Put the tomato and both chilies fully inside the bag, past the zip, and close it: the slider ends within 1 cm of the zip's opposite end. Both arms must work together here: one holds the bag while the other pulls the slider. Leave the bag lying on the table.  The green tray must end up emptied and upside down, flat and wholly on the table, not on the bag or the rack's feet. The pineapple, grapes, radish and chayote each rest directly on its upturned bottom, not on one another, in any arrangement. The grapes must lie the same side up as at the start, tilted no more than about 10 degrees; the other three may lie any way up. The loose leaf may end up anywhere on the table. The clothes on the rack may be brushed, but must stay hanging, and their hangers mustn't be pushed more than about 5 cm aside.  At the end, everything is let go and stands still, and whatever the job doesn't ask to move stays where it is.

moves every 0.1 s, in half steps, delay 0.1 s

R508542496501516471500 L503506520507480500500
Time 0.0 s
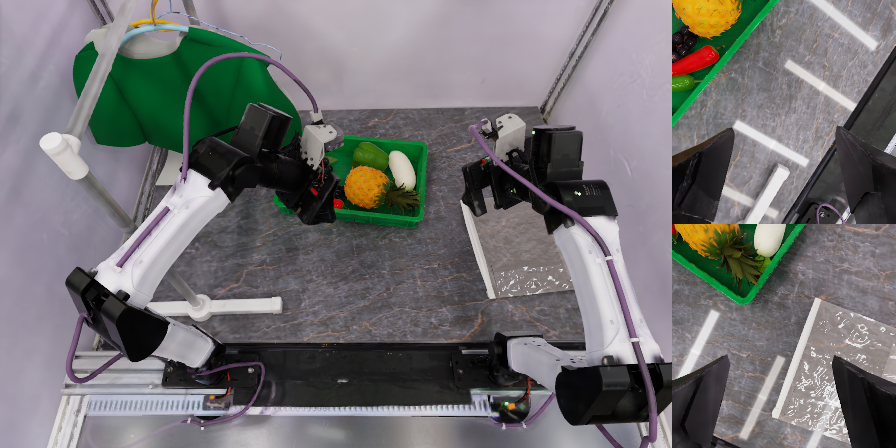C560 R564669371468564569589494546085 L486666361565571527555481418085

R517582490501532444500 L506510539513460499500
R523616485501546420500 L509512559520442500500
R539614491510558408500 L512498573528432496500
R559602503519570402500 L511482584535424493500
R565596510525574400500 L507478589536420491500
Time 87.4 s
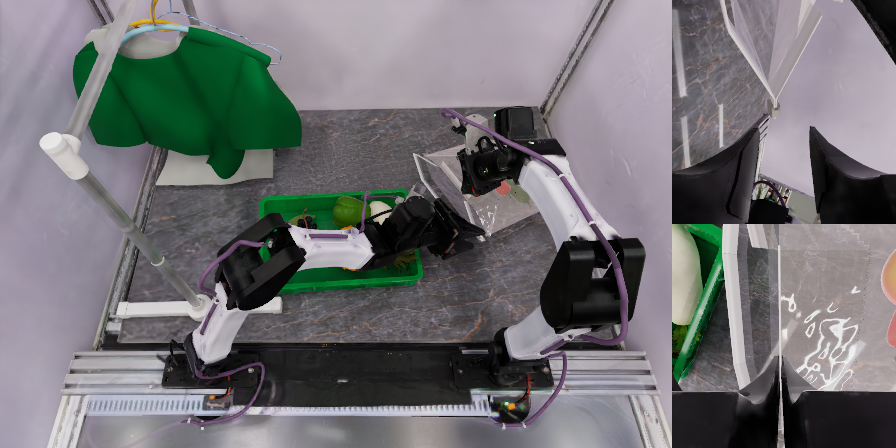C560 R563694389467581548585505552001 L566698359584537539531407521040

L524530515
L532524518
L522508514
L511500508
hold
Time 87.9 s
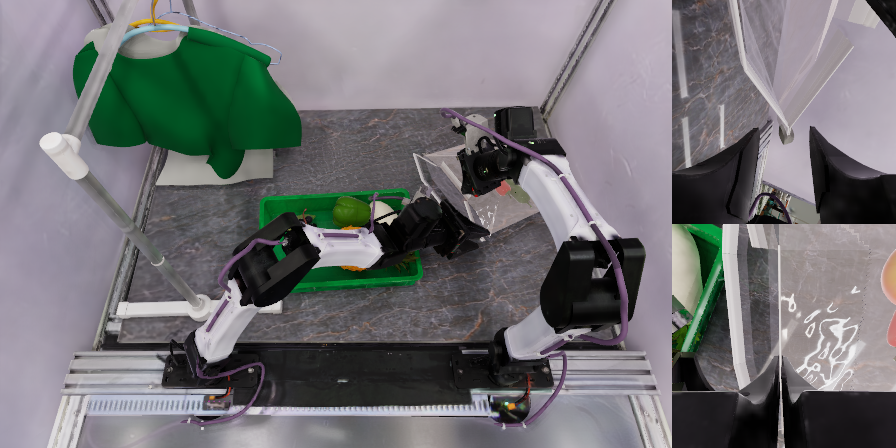C560 R563694389467581548585505552001 L571703361584537539531407521040

hold
hold
hold
hold
hold
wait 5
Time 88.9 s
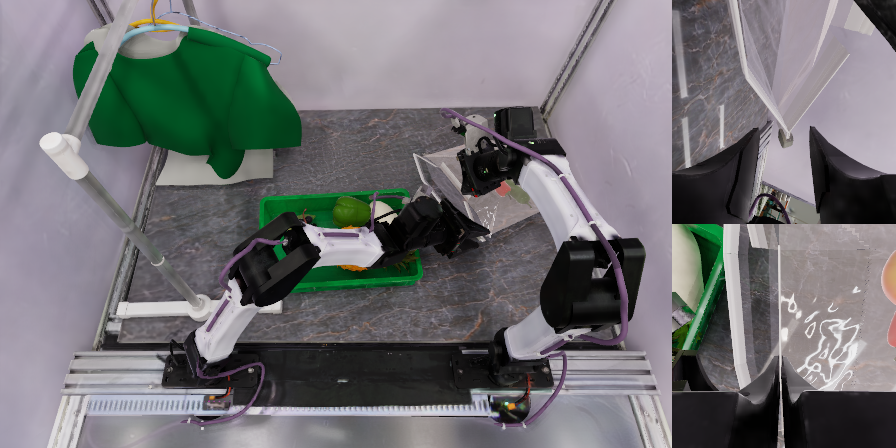C560 R563694388466581547585505552001 L570703362584538539532408521040

hold
L501498498502500501460
L501498498502500501460
L501498498502500501473
L500500497500500500490
L500500500500500500490
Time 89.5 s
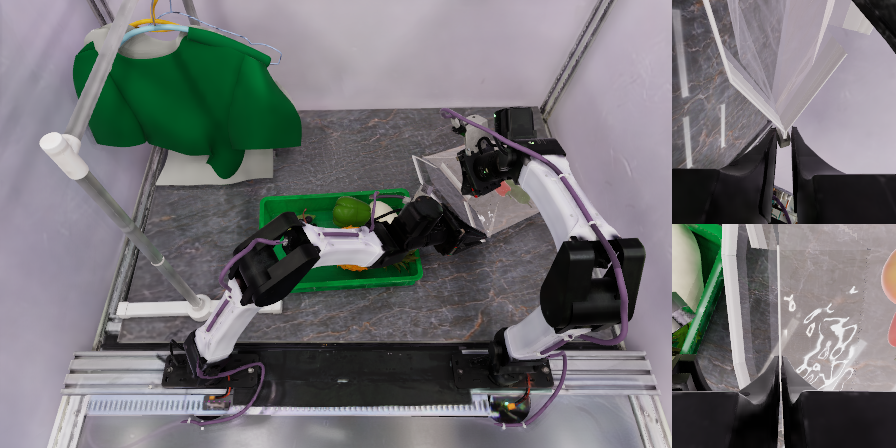C560 R563695388466582547585505552001 L571703362584538539532408521010

L500500500500500500490
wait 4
R496510502
R492518501
R489526502
R488530503
R489530505 L502496501
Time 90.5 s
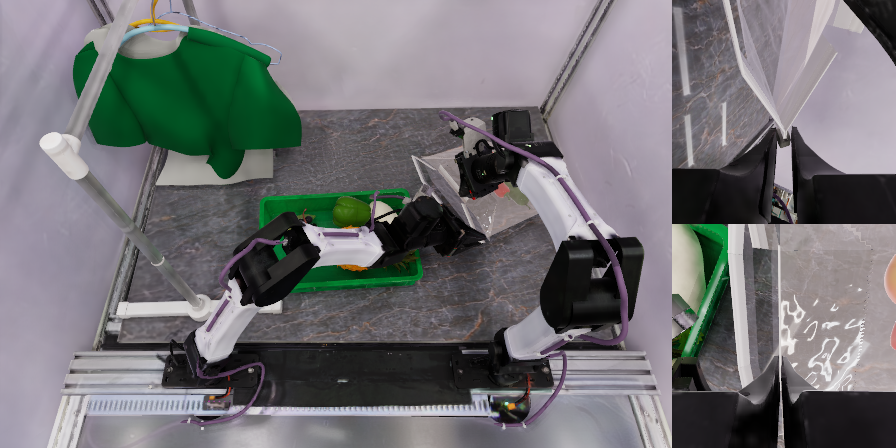C560 R561697388465581546585507552001 L570703361584539538533408521010

R491532506 L502494501
R497524508 L494494515
R501516508502502494499 L484492528
R506510509502502494499 L477492542
R509508509502502494499 L469492557
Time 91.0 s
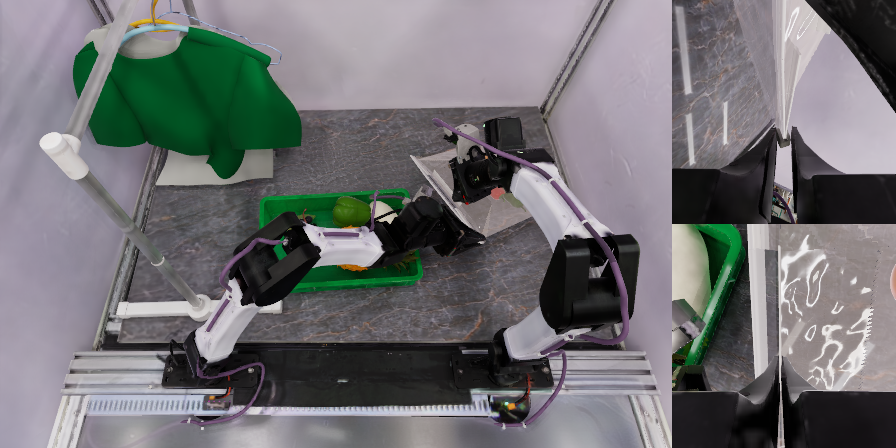C560 R559700388464581547585508551001 L570704361584539536534408521010

R508510506502500494499 L465492566
R508514499497500493499 L460492572502494497490
R507516493496498492499 L465492566503492500490
R509518487493498493499 L472494559503490500490
R508518486493498493499 L478494551503488500491
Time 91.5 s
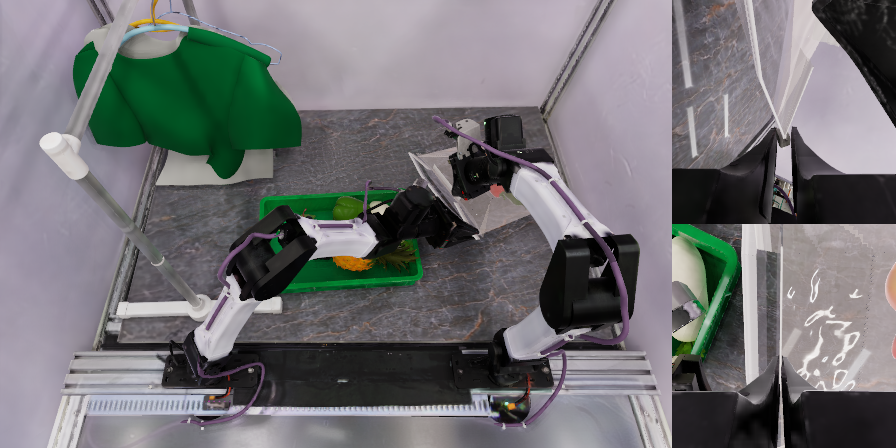C560 R558699390464579550585506552001 L566704367586539534533408521010

R508516489494500495499 L484494535503492500491
R507512493495502496499 L490492527504492498491
R508508496 L491492526504494498491
R506504499 L491492526504494498491
R504504501 L492492521504494498491
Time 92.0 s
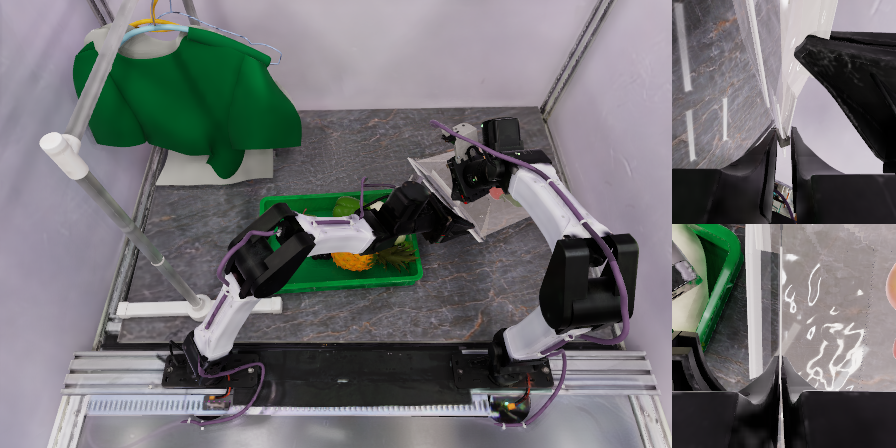C560 R558700388465581548585506553001 L565704369585539535533408522010

R506504502 L495492516504496498491
R505500504 L497494510
R506500505 L501494506
R506498505 L502496501
R506498505 L503496500
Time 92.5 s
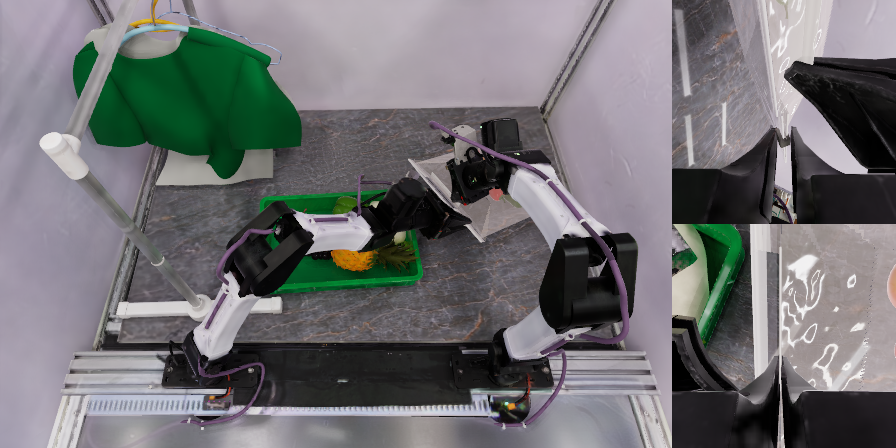C560 R558701388465581546584506553001 L564703372584538538532408521010

R506498505 L502496497
R505498506 L504496495
R504498505 L504496495
R504498505 L504496495
R504498505 L504496495
R504498505 L504496495
R504498505 L504496495
R502498504501500498519 L504496495
R502498504501500498519 L502496494
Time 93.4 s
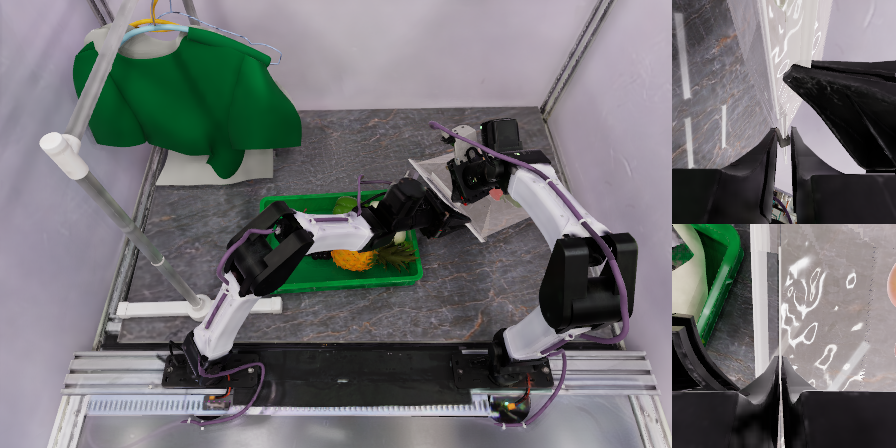C560 R559701388465581547585506553003 L564703372584538538532408521010

R502498504501500498517 L502496494
R490494503 L500502493
R489494502 L500500493
R489494502 L500500493
R489494502 L500500493
R499470487 L500500493
R510446473 L501500496
R523438455510492497517 L501502496
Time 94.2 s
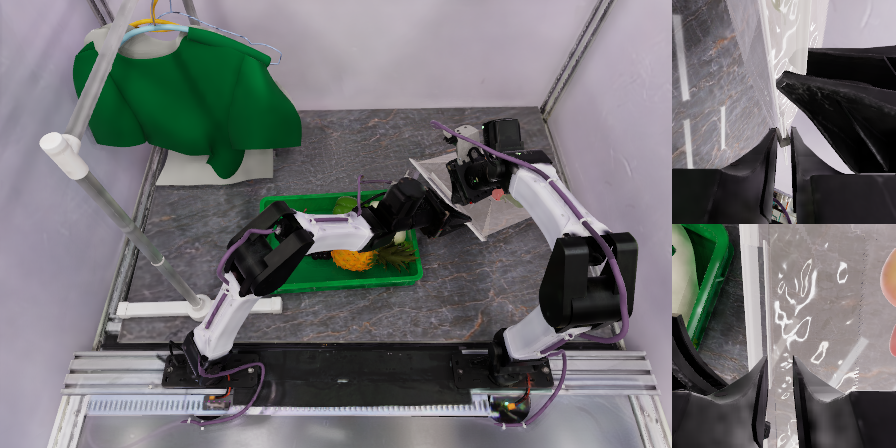C560 R561702387468583546586505551019 L564703372584537539531407520009

R531430443519490491516 L501500496
R532434442536482481512 L499502494
R530454435543474474500 L499504494
R531476433546470467500 L499504494
R531480446550468465500 L499504494
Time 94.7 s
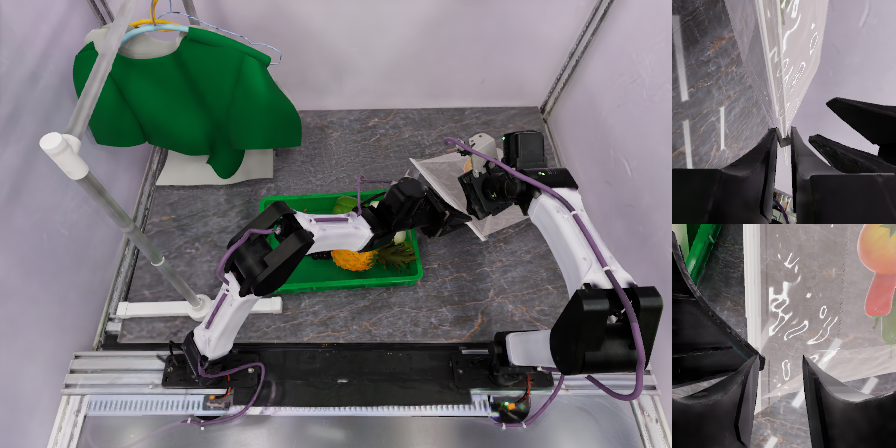C560 R569694374475580555582487556035 L564702372585536539531407520009

R532476456557466462500 L499504494
R531474463560466462500 L499504494
R526476467560466462500 L498504496
R519478470560466462500
R509484474557466462500
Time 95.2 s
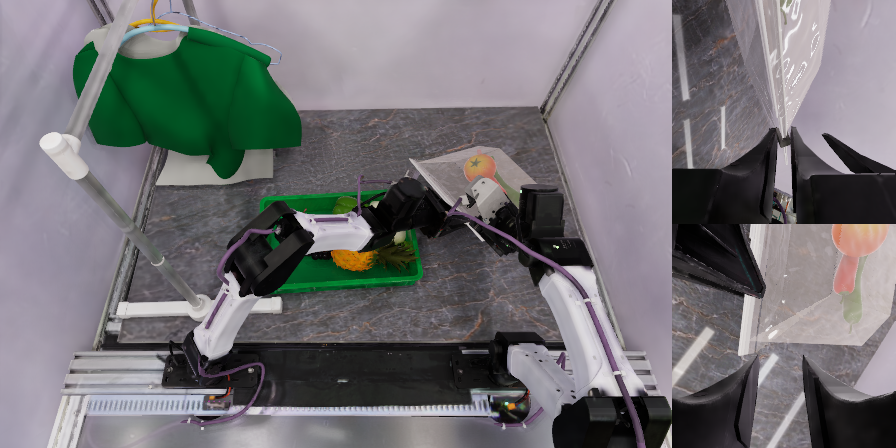C560 R577695361483566573566452559035 L564703372584537539532407521009

R500490476554466463500
R484498481551468463500
R471506486550468465500
R458514490549470466500
R451514492551472468500
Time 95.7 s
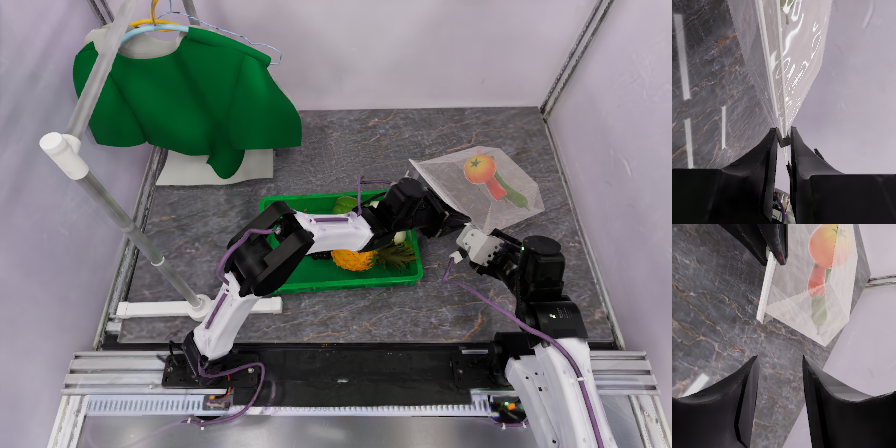C560 R575700354481548586541425551035 L564703372584538539532408521009

R468498499540482479500
R485484507528494488500
R503472512517502497500
R502474511514502501500
R493476510512498504500
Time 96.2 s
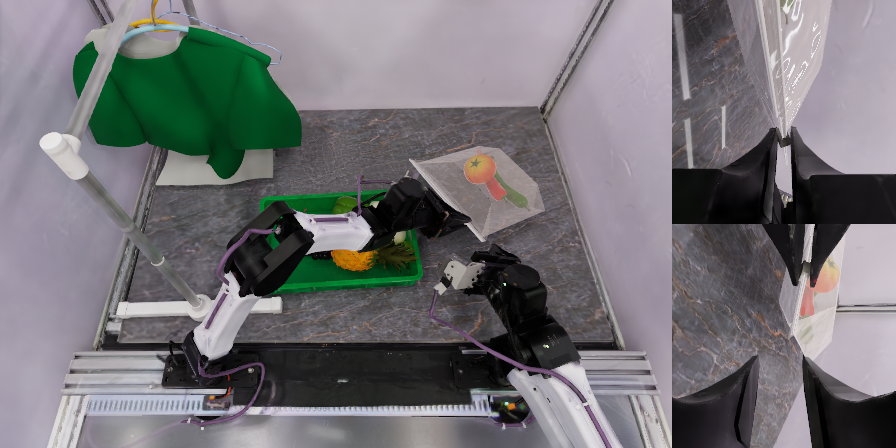C560 R572702353480540590529415544035 L564703372584537539532407521009

R489478509512496504500
R490480507509496504500
R489488505506496505500
R490494503503496502500
R492498501
